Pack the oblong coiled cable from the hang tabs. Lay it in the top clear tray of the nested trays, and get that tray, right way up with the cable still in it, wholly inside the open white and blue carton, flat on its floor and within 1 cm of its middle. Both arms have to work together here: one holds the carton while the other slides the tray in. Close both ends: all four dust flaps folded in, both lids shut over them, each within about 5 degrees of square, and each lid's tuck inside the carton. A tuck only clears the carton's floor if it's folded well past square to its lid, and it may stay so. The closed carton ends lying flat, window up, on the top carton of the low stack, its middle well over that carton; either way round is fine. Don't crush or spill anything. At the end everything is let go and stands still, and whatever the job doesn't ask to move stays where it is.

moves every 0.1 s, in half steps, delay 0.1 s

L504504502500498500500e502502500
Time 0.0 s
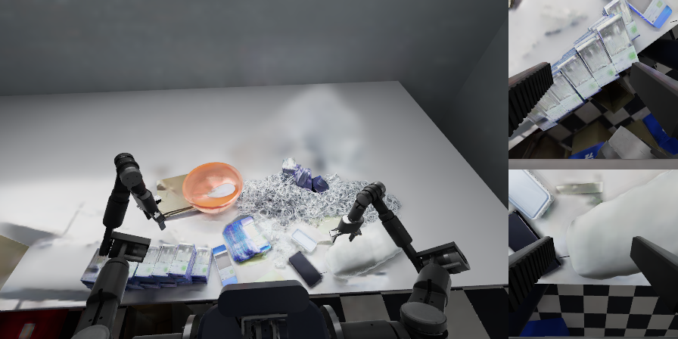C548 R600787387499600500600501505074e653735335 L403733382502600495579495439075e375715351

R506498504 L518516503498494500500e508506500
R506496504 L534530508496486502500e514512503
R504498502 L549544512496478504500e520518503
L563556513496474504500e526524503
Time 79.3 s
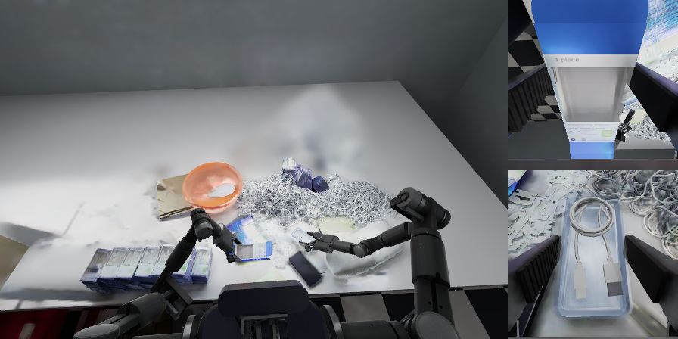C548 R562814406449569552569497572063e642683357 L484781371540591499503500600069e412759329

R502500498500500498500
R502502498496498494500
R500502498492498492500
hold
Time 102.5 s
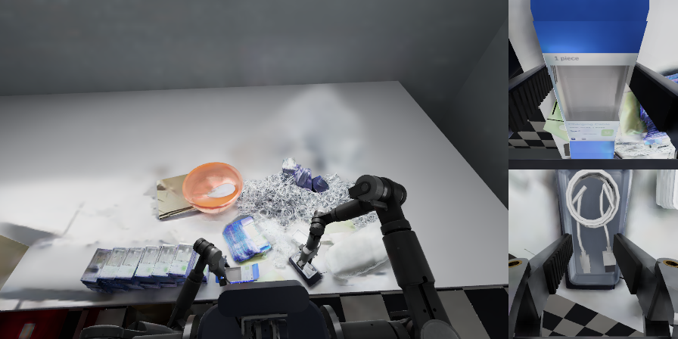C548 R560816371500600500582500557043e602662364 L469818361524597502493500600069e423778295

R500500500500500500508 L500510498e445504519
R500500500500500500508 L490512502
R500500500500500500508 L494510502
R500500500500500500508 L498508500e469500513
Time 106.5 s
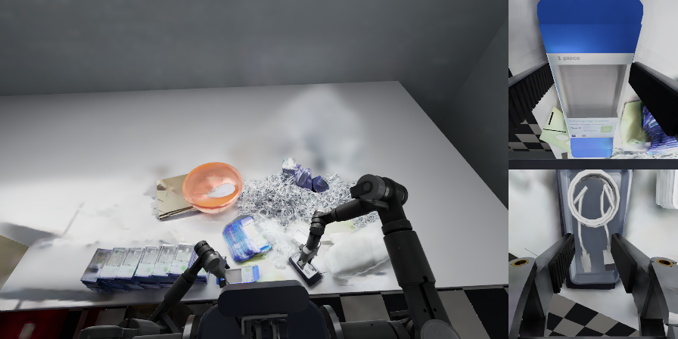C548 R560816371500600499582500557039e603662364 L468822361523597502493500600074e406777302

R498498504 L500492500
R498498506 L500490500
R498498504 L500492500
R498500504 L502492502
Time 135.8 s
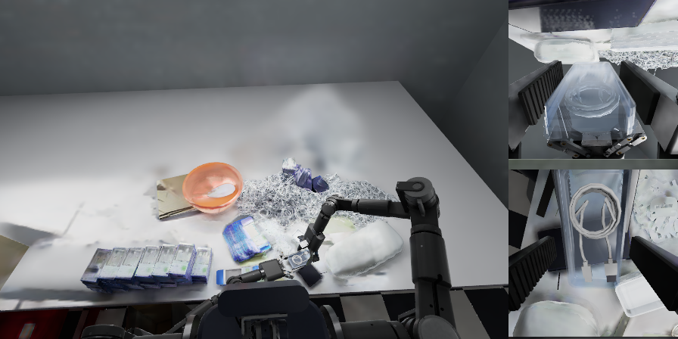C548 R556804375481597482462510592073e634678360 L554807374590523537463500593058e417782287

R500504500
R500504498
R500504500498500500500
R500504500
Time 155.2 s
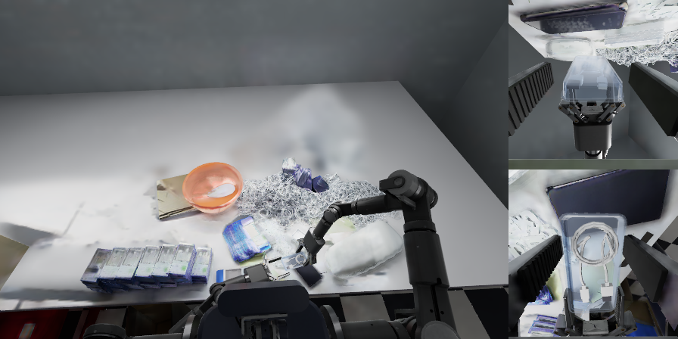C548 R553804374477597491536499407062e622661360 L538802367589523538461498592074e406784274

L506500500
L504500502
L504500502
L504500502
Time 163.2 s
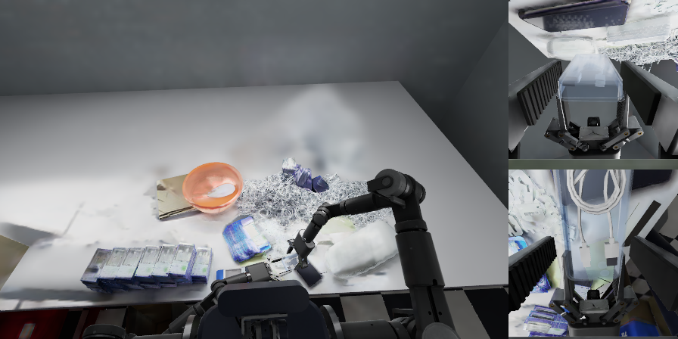C548 R541800369477597492536500407073e611656361 L539802368590524536464497593059e404784279

R490498498
R492498498
R492498498
R494498498
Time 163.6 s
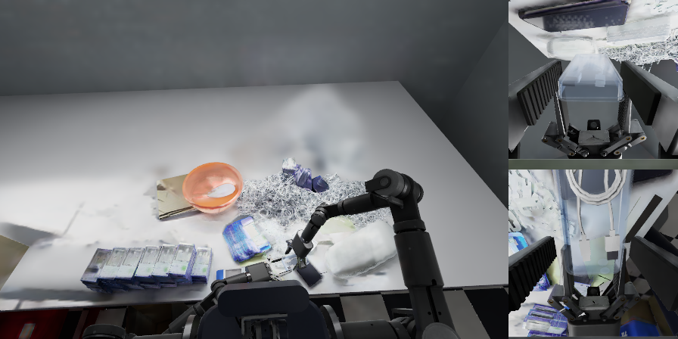C548 R539800368478597492536500407073e610656361 L539802368590524536464497593059e404784279

R494498498
R494498498
R494500498
R496500498
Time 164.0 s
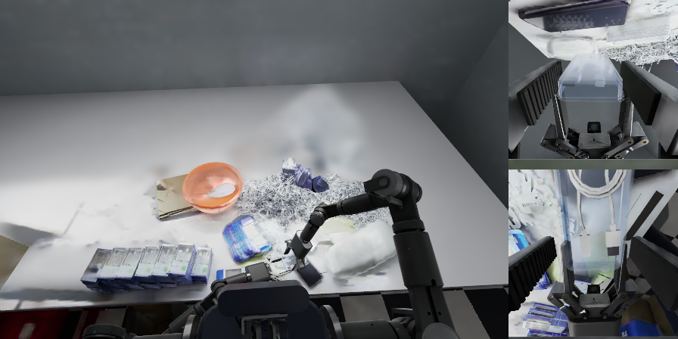C548 R538800368477597492536500407073e609655361 L539802368590524536464497593059e404784279

R496498498
R496498498
R494500500
R494500500502500500500
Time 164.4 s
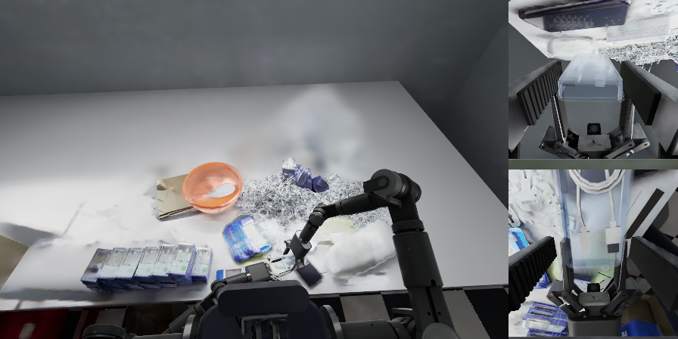C548 R538799368478597492536500407073e608655361 L539802368590524536464497593059e404784279

R496500498
R496500498
R496500500
R496500498
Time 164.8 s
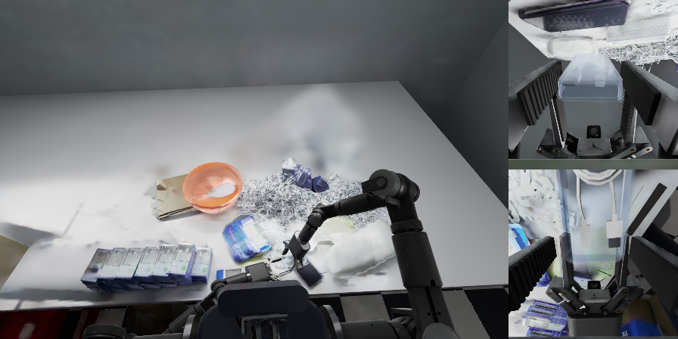C548 R536799367477597492536501407073e607655361 L539802368590524536464497593059e404784279

hold
hold
hold
hold
R500500500500504500491
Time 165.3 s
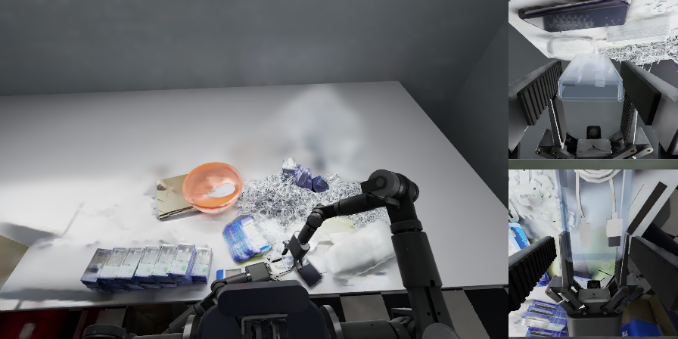C548 R536799367477597492536501407073e606654360 L539802368590524536464497593059e404784279

R502500498500508500491
R502500498500504500482
R502500500500500500484
R500500500500500500488
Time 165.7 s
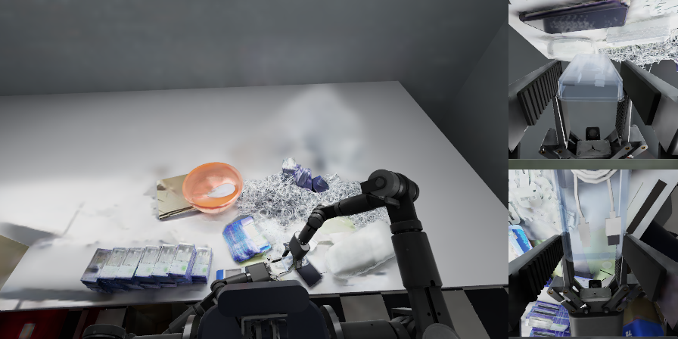C548 R536799367477597493533501406059e606654360 L539803368590525536464496593058e404784279

R500500500500502500490
R500502500500502500491
R500502500500500500491
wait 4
R500500500500500500514
R500500500500500500510
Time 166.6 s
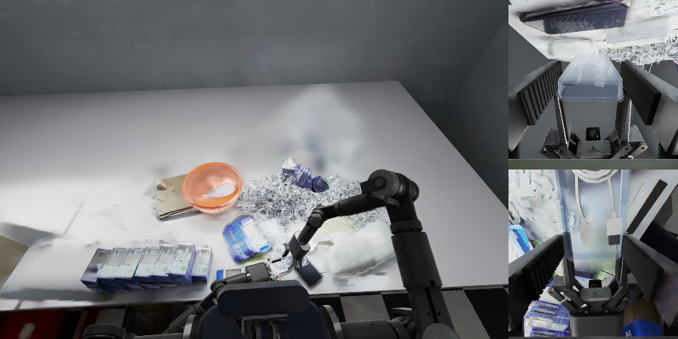C548 R536799367477597493533501406060e606654360 L539802368590525536464497593058e404784279

R500500500500500500508
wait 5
R500502500
R500504500502500500500
R500504500504502502500
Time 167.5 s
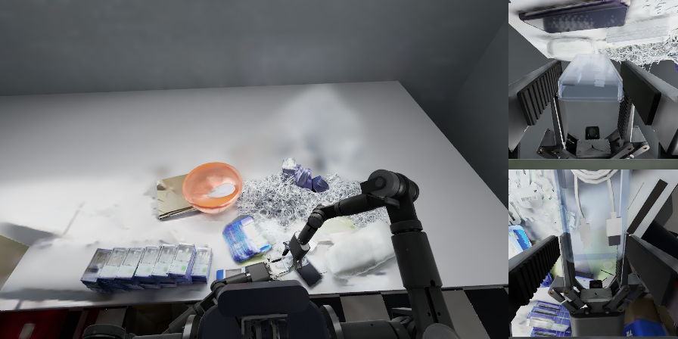C548 R536800368477597494532502405067e606654360 L539802368590524536464497593058e404784279

hold
hold
hold
hold
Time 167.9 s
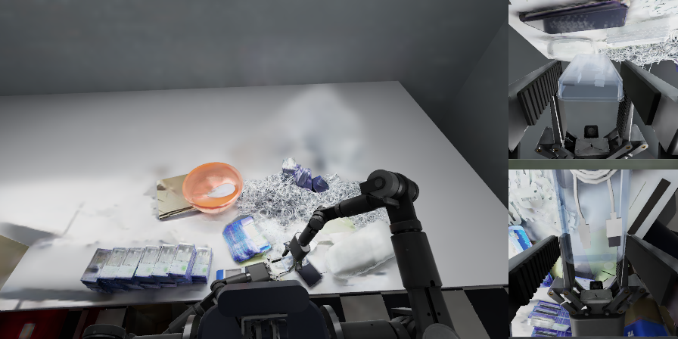C548 R536800367476597495532503405067e605653360 L538802368590525536464496593058e404784279

R498500500500500500491
R500500500500500500491
R500500500500500500483
R500500500500500500486
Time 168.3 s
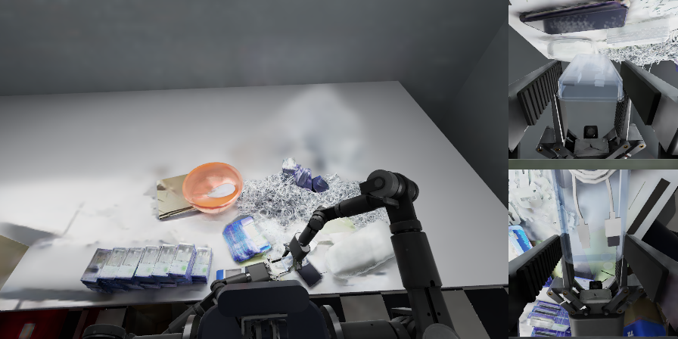C548 R536800367476597495532503405062e605653360 L538803368590525536464496593058e404784279

R500500500500500500491
R500500500500500500491
R500500500500500500491
hold
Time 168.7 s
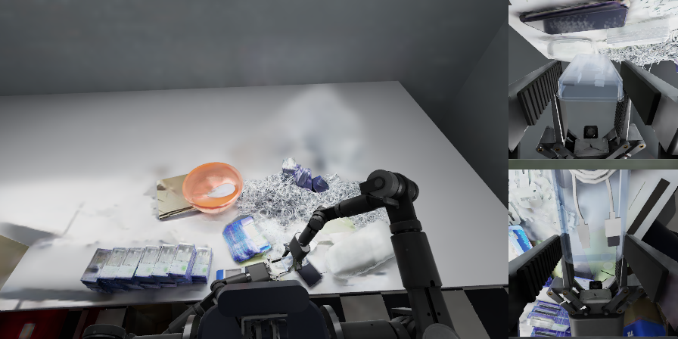C548 R536800367476597495532503405062e605653360 L538803368590525536464496593058e404784279

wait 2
L500500500500500500514
L500500500500500500507
L500500500500500500505
hold
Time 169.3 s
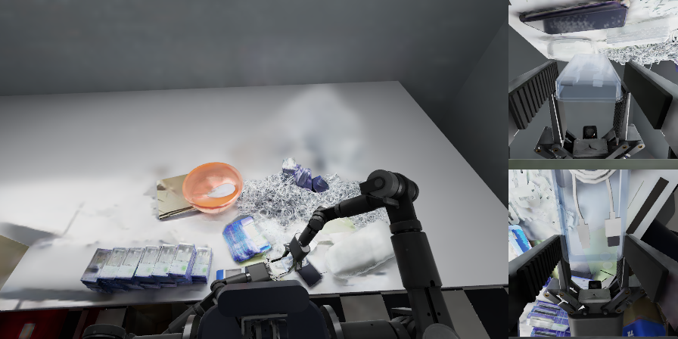C548 R536800366476597495532503405062e605653360 L538803368590525536464496593065e404784279

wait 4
L500502500498500498500
L500504500494498498500
L498506500494498498500
L500504500494498496500
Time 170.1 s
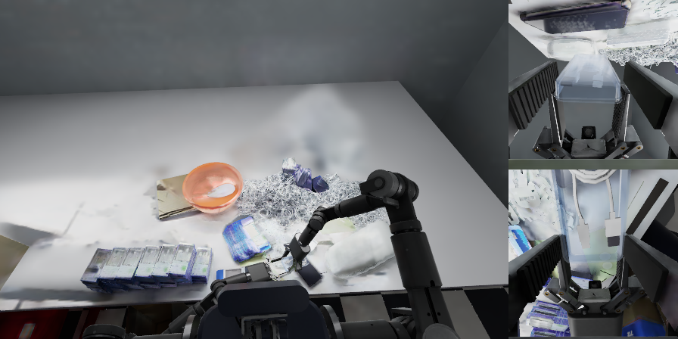C548 R536800367476597495532503405062e605653360 L538803368590524536463499593065e404784279

L500504500
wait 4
L500502498
L498504496
L500504496
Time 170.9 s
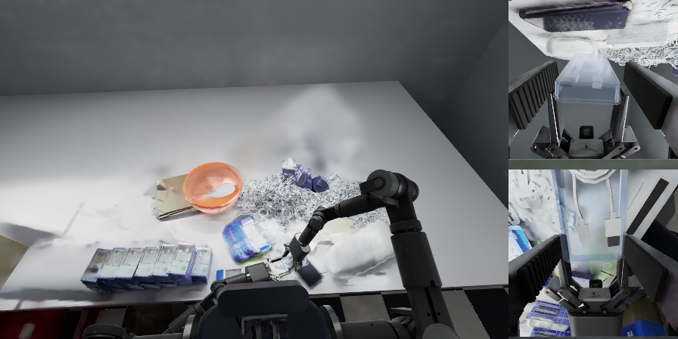C548 R536800367476597495532503405062e605653360 L538803368590524536463501593065e404784278

L500504496
L500504496
L500502498
hold
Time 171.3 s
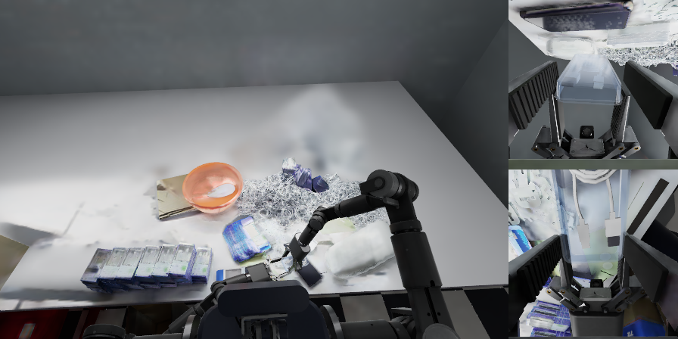C548 R536800367476597495532503405062e605653360 L539803367590523536463501593065e404784278

hold
hold
L500502498
L500504496
L500504498
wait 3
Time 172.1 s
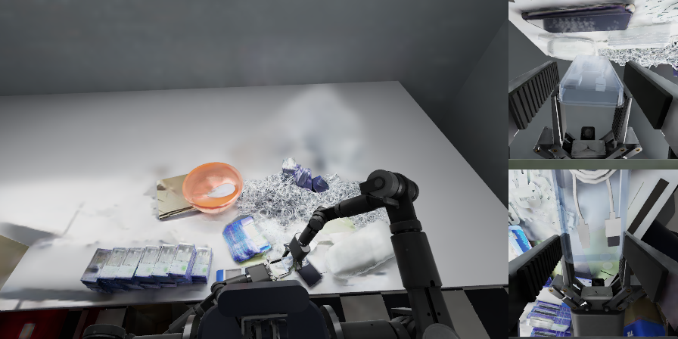C548 R536800367476597495532503405062e605653360 L539804367590523536463501593065e404784278

hold
L500502500500500500490
L500502498500500500490
L500500500500500502481
L500500500500500500485
L500500498500500500490
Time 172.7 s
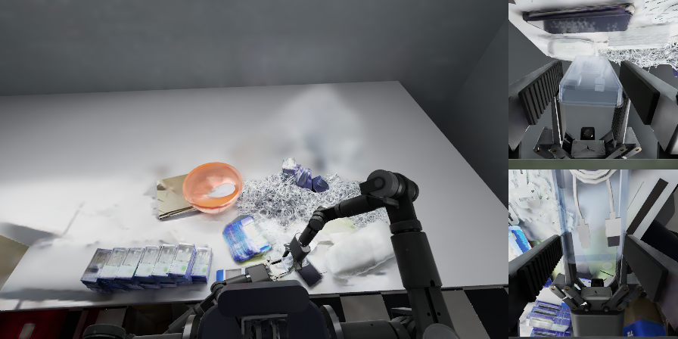C548 R536800366476597495532503405062e605653360 L539804367590523536462501593058e404784278

L500502500500500502490
L502498500500500500490
hold
hold
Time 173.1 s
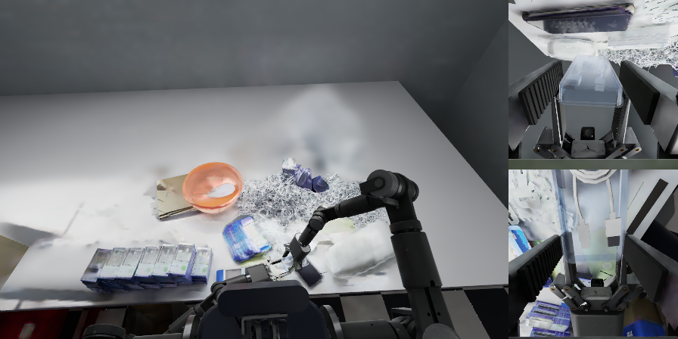C548 R536800366476597495532503405062e605653360 L539804367590524536463501593058e404784278

hold
R500498500
R500496500
R500494500
R500494500
R500494502500500498490
R500494500
R500494502
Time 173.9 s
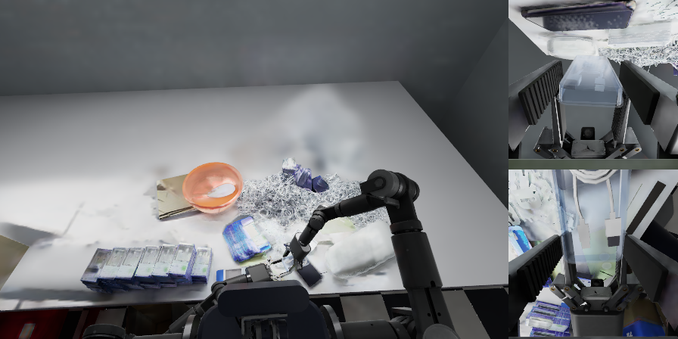C548 R537799367477597495533503405062e605652360 L539803367590523536462501593058e405784278

R502496502
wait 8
L498504500
hold
hold
L500504500
L500504498
R500498500 L498504500
R500496500 L498504500
L498504500
L498504500
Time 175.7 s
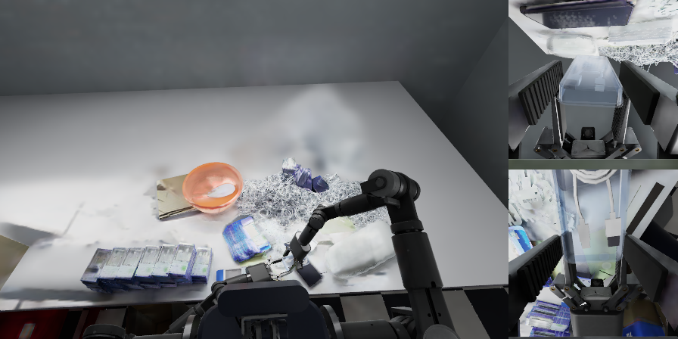C548 R537798367477597495533503406062e605651359 L539802367590522536462501593058e405784278

L498506498
L500506498
L498506498
L498506498
L498506500
L498506500
L500506498
L498506498
L498506498
L498506500
L498506500
L498506498
R500498500500500498490 L498506498
L498506500
L500506500
L498506498
L498506498
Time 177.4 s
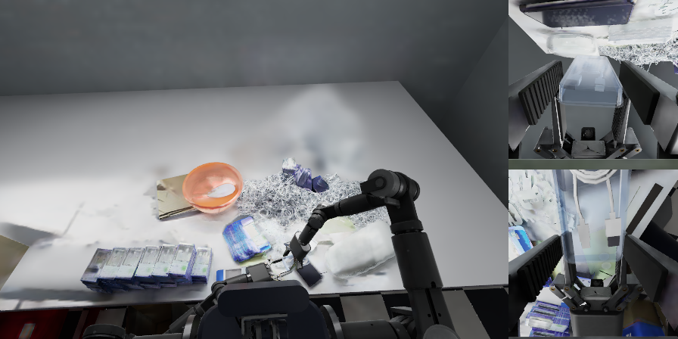C548 R537798367478597495533502406062e605651359 L539802367591522536462501593058e405784278

L498506500
L498506500
L498506498
L498506498
L498508500
L498506500
L498506500
L498508498
L498506498
R502498500 L498506500
R502496500 L498506500
L498508500
L498508498
L498508498
L498508498
L498508498
L498508500
L498508500
L498508498
L498508498
L498508498
L498508498
L498508498
L498508500
R500498500 L498508498
R502498500500500502490 L498508498
L498508500
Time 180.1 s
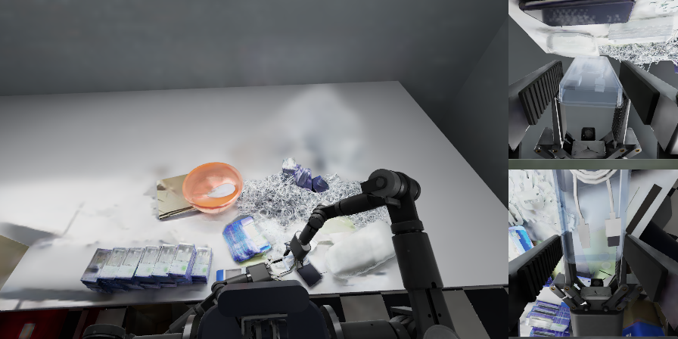C548 R537797367478597495532502405062e605651359 L540801367591522536463500593058e405784278

L496510498
L496508498
L498508498
L498508500
L498508500
L498508498
L498508498
L498508500
L498508500
L498508498
L496508498
L496508498
R500498500500498502490 L498508498
R500496502 L498508498
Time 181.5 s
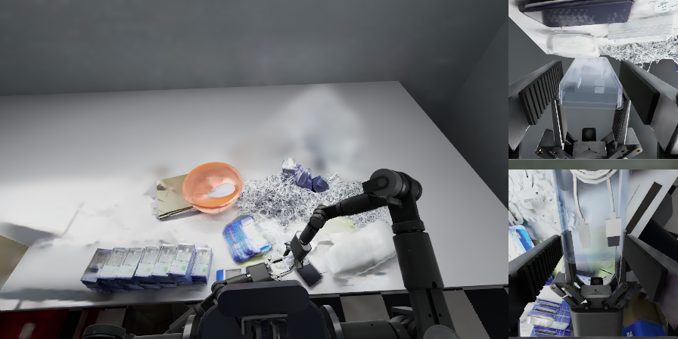C548 R537797367477597495532502405062e606651359 L540801367591522536463500593058e405784278

L496508500
L498510498
L498510498
L496510500
L498510498
L498510498
L496508498
L496508498
L498510498
L498510498
L498510498
L498510498
L498508498
R500502500500500502490 L496508498
R500504502 L498510498
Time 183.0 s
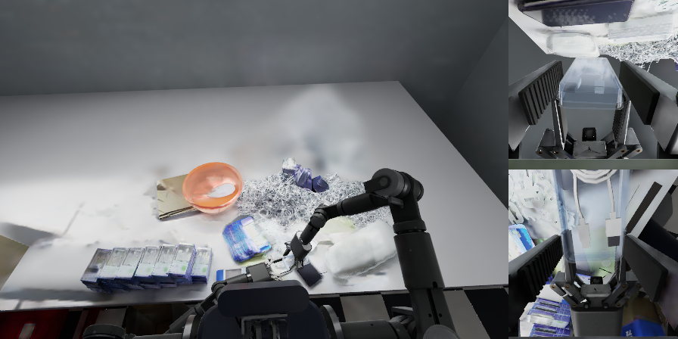C548 R537797367476597494533502406062e607651359 L540801367591522536463499593058e405784278

R502506500 L498510500
R500504500 L496508500
R500504500 L496508498
R498504502 L498506498
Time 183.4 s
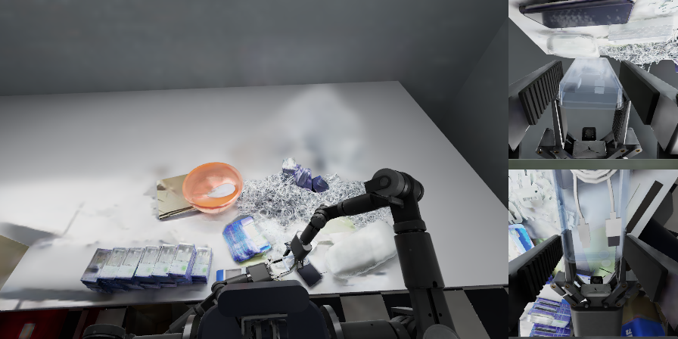C548 R537797367475597494533502406062e608652359 L539802367590522536463500593058e405784278

R498504500 L498506500
R500504500 L498506500
R500506500 L498506498
R498506500500500502490 L498504498
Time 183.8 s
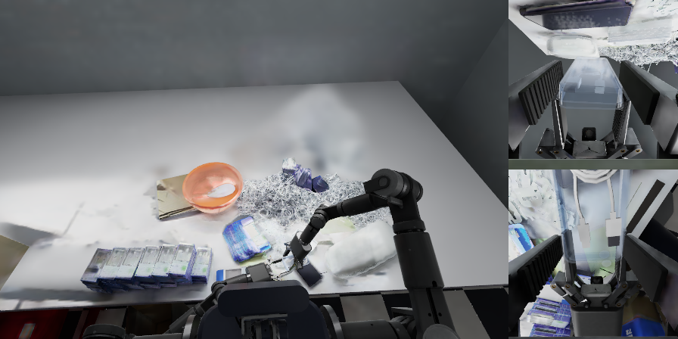C548 R536798367475597494533502406062e608653360 L539802367590523536463500593057e405784278

R498504498
hold
R498504498498500500490
R498506498
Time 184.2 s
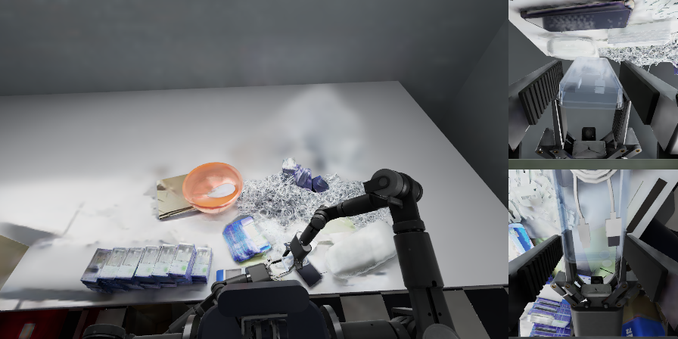C548 R536799367475597494533502406062e608653360 L539803367590523536463500593057e404784278

R498504500
Re508508502
Re508506502
hold
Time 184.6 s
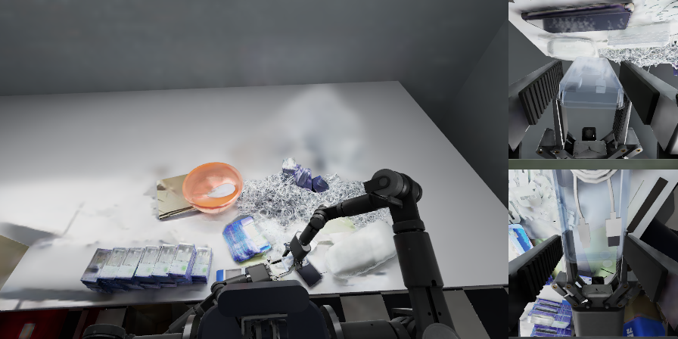C548 R536799367475597494532502405062e609655360 L539803367590524536463501593057e404784277

hold
L500500500500500500514
L500500500500500500508
L500500500500500500505
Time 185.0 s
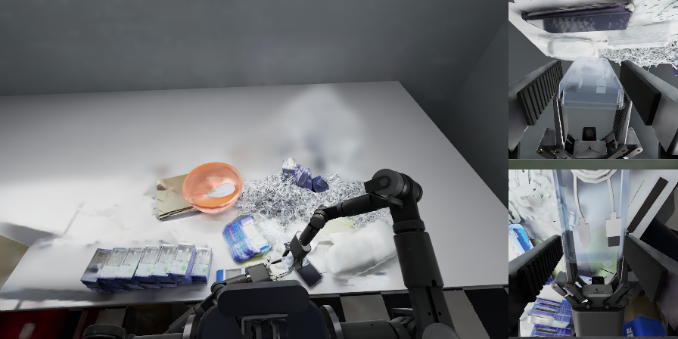C548 R536799367475597494532502405062e609655360 L539804367590524536463501593065e404784277

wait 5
R500502500
R500504500
R500504500
R500506498
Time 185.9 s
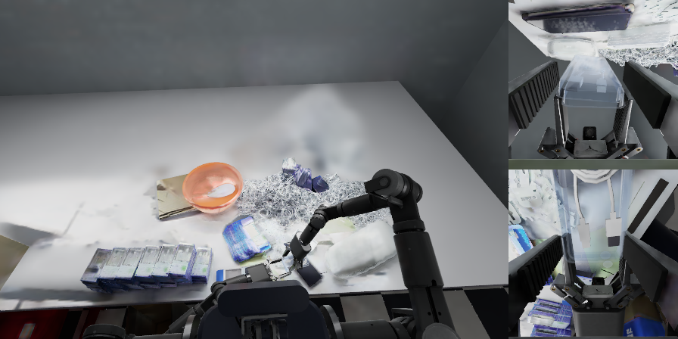C548 R536799367475597494532502405062e609655360 L539804367590524536463501593064e404784277

R498504500
hold
hold
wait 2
L500500500500500500478
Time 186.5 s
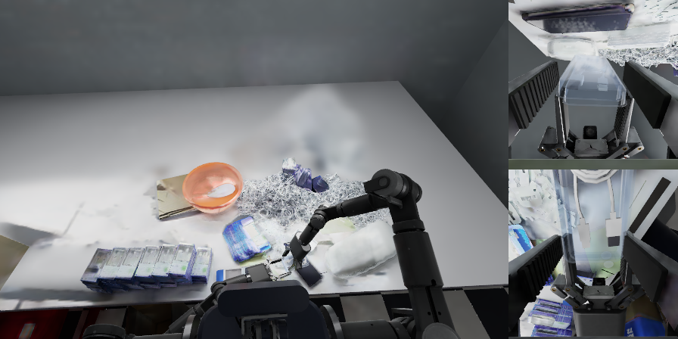C548 R536800367474596494532502405062e609655361 L539804367590524536463501593064e404784277

L500500500500500500478
L502500500500500500485
L502500500500500500485
L500500500500500500485
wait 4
R500498498
R500494498498500500490
R502494500
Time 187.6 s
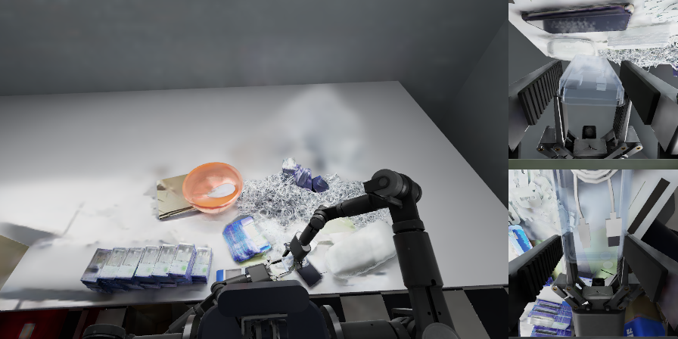C548 R536800367475597493532502405062e609655361 L539804367590524536463501593058e404784277

R502494500
R500494500
R500494502
hold
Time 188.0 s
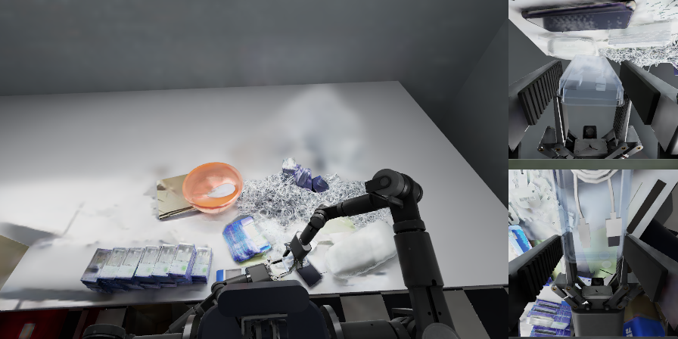C548 R537799367475597493533501405062e609655360 L539803367590523536463501593058e405784277

hold
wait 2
R502496500
R502494500504500500490
hold
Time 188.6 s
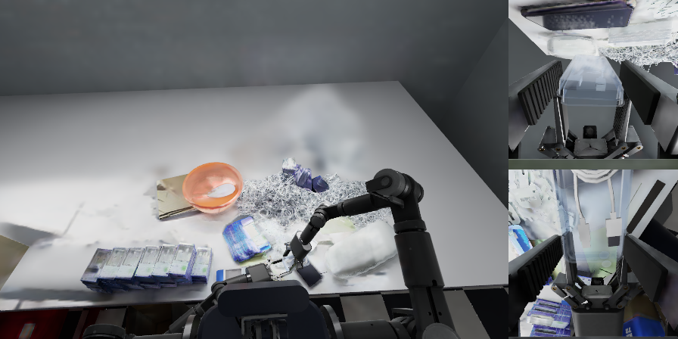C548 R537798367475597494532502405062e610654360 L539802367590523536463500593058e405784277

L498504500
L498506500
L498506500
L498506498
L498506498
L498506500
L498506500
L498506498
L498506498
L498506500
L498506500
L498506500
R500498500 L498506498
R500496500 L498506498
R500496502 L498506500
L498506500
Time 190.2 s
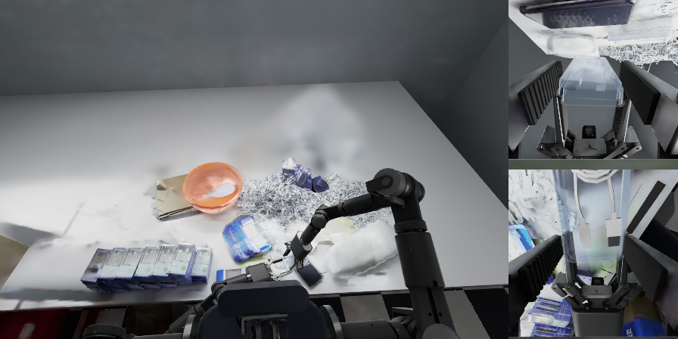C548 R537798367475597494533503405061e609653360 L539802367590522536463500593058e405784278

L498506498
L498506498
L498506500
L498508500
L498508498
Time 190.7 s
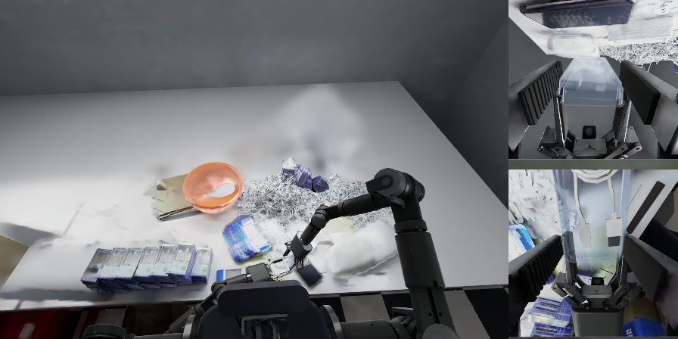C548 R537798367475597494533503405061e609653360 L539802367590522536463500593058e405784278

L498506498
L498506498
L498506498
L498508500
L500506500
L498506498
L498508498
L498508500
R502498500 L498508498
R502496500 L498506498
L498506500
L498508498
L498508498
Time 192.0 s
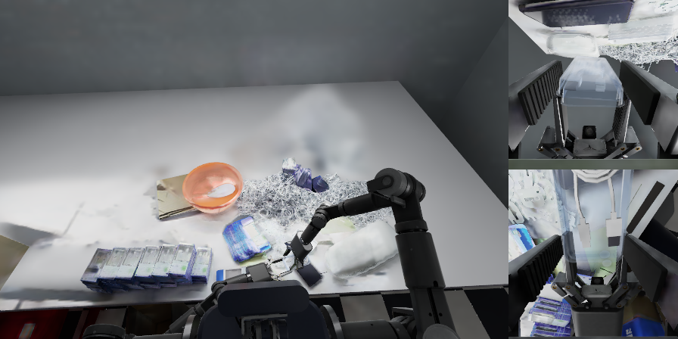C548 R537797367475597494533503406061e610653359 L540801367590522536463500593058e405784278

L498508498
L498508498
L498508500
L498508498
L498508498
L498508498
L498508498
L498508498
L498508500
L498508498
R500498500 L498508498
R500496500 L498508498
L496508500
L496510498
L498510498
L498510498
